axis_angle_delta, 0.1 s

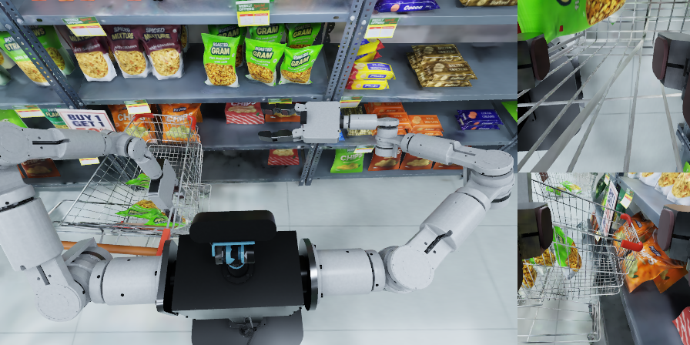R 576 -91 81, 20 96 -20, 98 -18 13, 101. L 365 275 -222, -1 -6 -100, 100 -8 0, 101. Camera -146 -30 928, 51 -3 -86, -4 -100 1

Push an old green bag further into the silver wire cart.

right position: -0.3 0.3 -0.1; rotation: -0.09 0.92 -0.38 0.6; gripper: 10.0
left position: -1.7 -1.1 0.6; rotation: 0.65 0.52 -0.55 0.8; gripper: 10.0
